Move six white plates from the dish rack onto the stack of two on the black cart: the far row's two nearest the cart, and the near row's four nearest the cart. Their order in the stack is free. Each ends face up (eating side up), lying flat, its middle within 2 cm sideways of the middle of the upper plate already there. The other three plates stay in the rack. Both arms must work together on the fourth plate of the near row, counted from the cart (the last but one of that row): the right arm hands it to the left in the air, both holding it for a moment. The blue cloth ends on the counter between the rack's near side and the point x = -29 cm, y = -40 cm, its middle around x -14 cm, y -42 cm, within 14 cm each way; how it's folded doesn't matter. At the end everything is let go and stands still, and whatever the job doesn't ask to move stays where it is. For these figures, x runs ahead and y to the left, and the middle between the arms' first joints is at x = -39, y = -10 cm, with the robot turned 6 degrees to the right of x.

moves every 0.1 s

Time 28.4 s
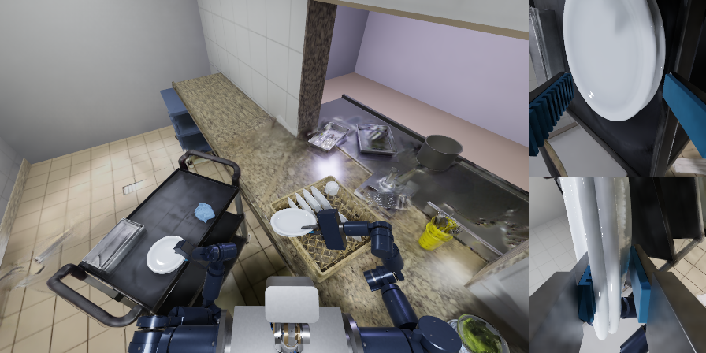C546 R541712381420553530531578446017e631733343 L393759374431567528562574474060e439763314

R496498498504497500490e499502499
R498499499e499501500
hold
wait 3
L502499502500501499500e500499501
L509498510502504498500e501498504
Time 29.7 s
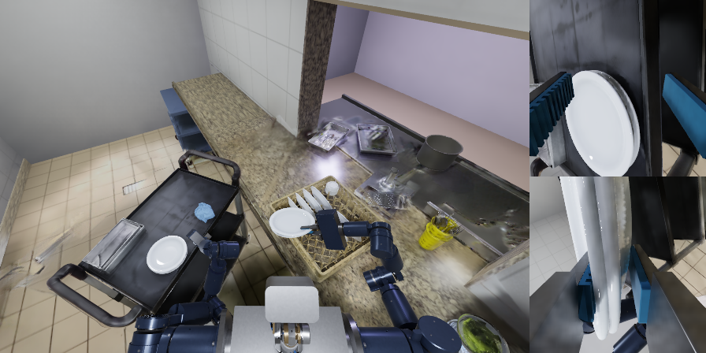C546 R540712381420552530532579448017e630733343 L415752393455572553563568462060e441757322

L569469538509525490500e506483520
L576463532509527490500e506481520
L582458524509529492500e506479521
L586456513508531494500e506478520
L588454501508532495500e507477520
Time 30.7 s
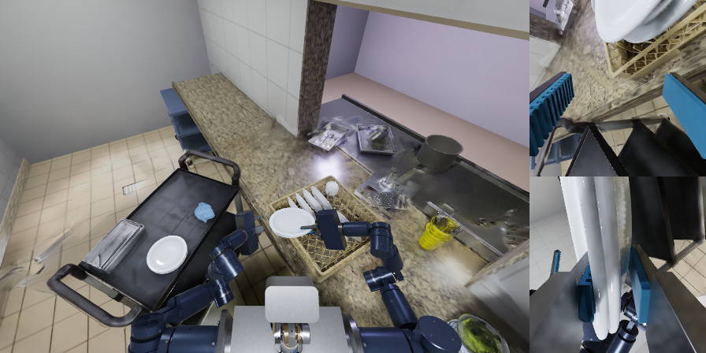C546 R540712381420552530532579448017e630733343 L498712390544557570511574433060e447734340

L545483461505522505500e505481509
L535488464504519505500e504484507
L527492469503515504500e504486506
L518496477502510503500e503490504
L510498487501506502500e502494502
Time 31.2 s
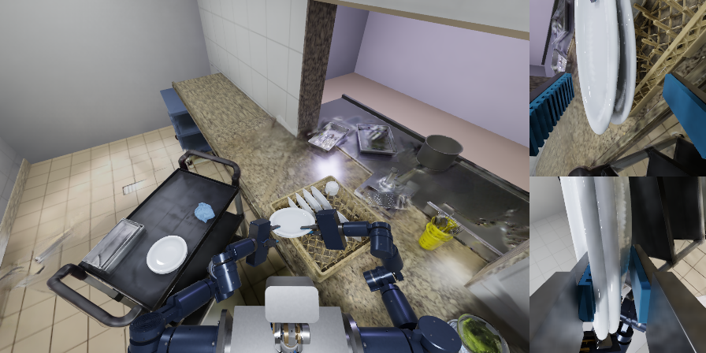C546 R540712381420552530532579448017e630733343 L513707374558557559487577438060e449727344

L504499495e501498501
hold
hold
hold
hold
L503503504500500500490
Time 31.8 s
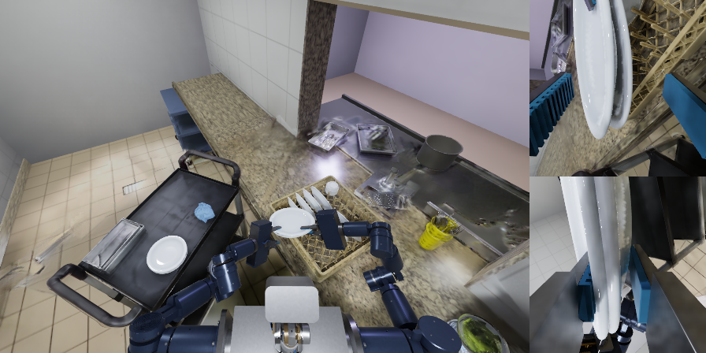C546 R540712381420552530532579448017e630733343 L514707373558557558486578439060e450727344

L507506507500499500490
L508508508e486502506
L508508508e484501506
Re490505500 L507508509
Re488505499 L507508509501499499500
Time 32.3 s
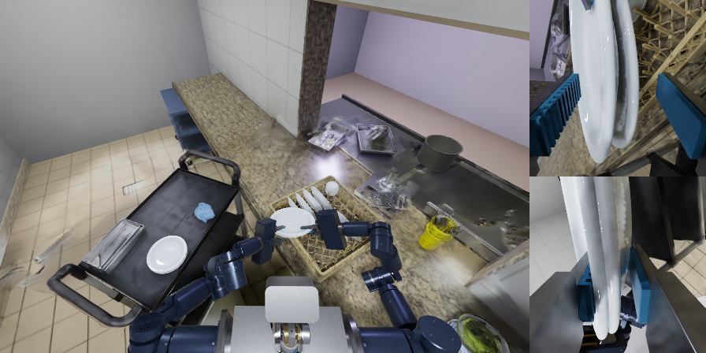C546 R540712381420552530532579448017e628734342 L519711377558556559487578439050e445728345

L507507508
L506506506
L505505505
L505505505
Re490504499 L503503503500500500460
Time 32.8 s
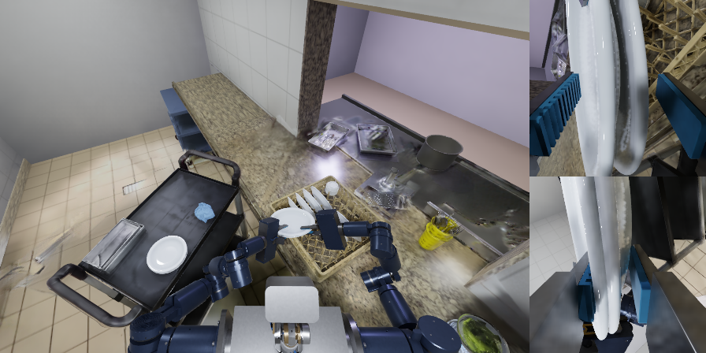C546 R540712381420552530532579448017e627734342 L522714380558556559488578439041e444730344

Re491504499 L500501501500500500460
L500500500500500500468
L500500500500500500482
L500500500500500500483
L500500500500500500483
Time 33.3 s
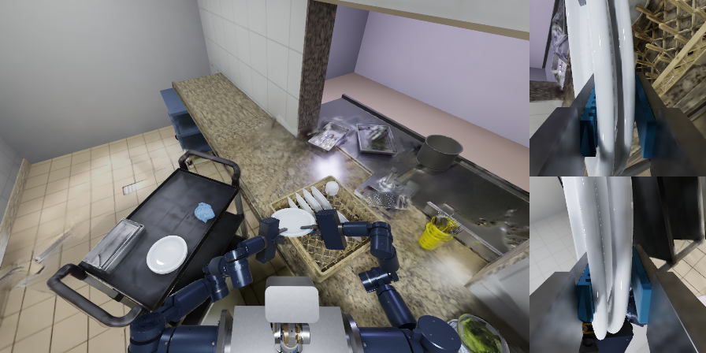C546 R540712381420552530532579448018e626735342 L522714380558556559487578439017e444730344

R500500500500500500538
R500500500500500500538
R501500500500500500526
hold
hold
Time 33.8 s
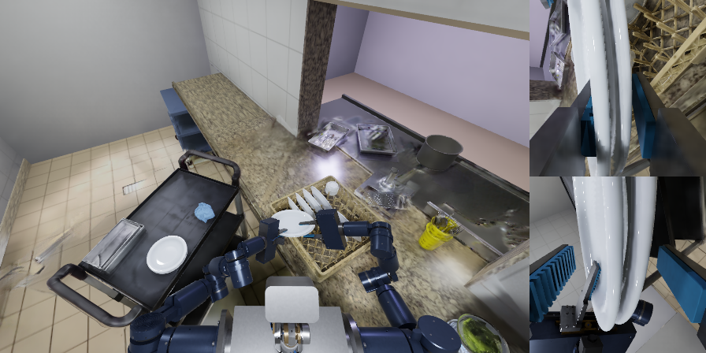C546 R540711381419551530532580449056e625735342 L522715380558556559487578439017e444731344

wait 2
R504497498 L497496496
R509494497 L493493493
R511492496 L492493492
R511492496 L492493492
R511492496 L492493492
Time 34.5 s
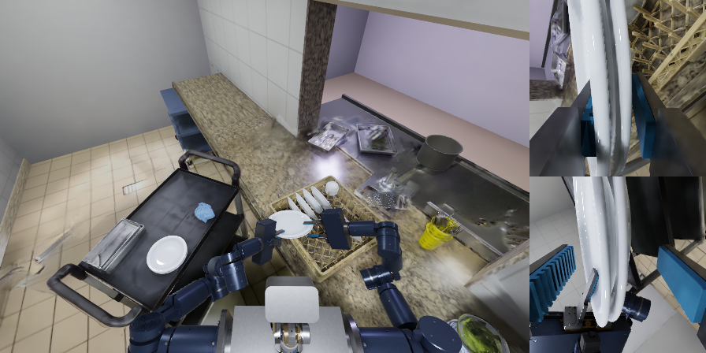C546 R544708379419551530532580449056e627733343 L518711377558556559486578439017e445729345

R511492496e498497503 L492492492
R508494497e495499502 L495494494
R502498499 L498498497e495495504
Le494496504
hold
